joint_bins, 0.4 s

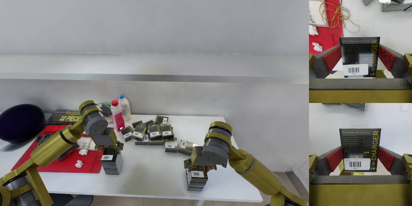R joints -69 95 -149 110 9 -120 -114, 404 -195 124, 15 -1 -99, -4 -100 0, 71. L joints -122 -90 140 -95 -19 109 -52, 497 232 125, 15 -1 -99, -4 -100 0, 71. Torso joints 375. Base. Camera 60 -3 805, 78 2 -63, 1 -100 -1

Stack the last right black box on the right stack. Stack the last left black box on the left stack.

124 131 131 126 121 128 122 255 129 128 128 129 129 126 128 255 128 128 128 128
